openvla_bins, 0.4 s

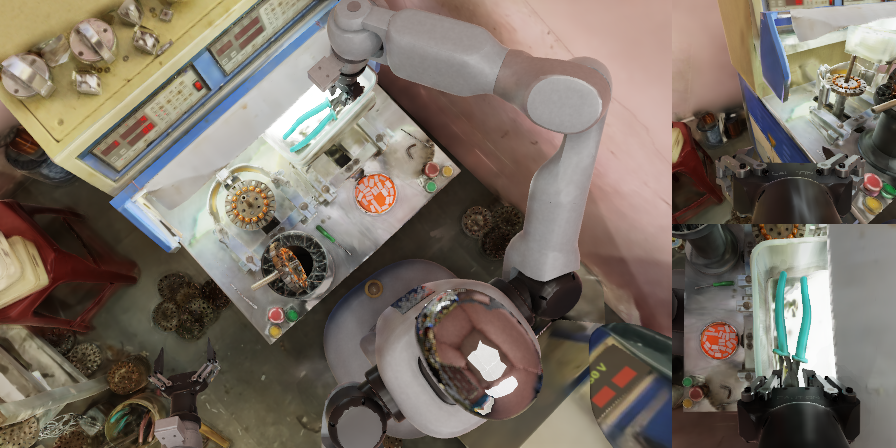R 4 -273 1167, -10 16 98, -68 -74 5, 30. L -325 257 1155, -16 -71 68, 98 -20 2, 101. Camera 1344, -1 -13 -99

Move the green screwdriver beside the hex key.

128 125 103 121 120 129 76 128 128 128 128 128 128 255
